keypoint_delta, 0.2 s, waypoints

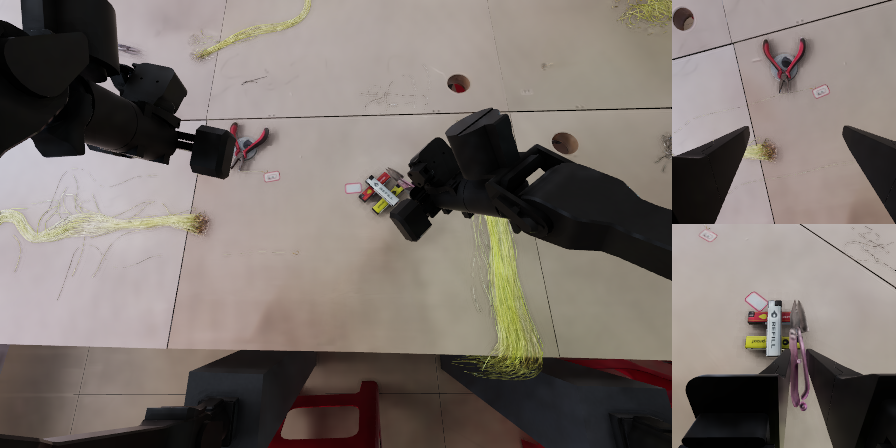R 115 466 203, -41 81 42, 71 0 70, 12. L -248 361 223, 1 95 31, 97 7 -22, 86. Camera 531, -6 96 28, 100 6 0

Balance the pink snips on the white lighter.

R459514500509500509492500492 L500500500500500500500500500
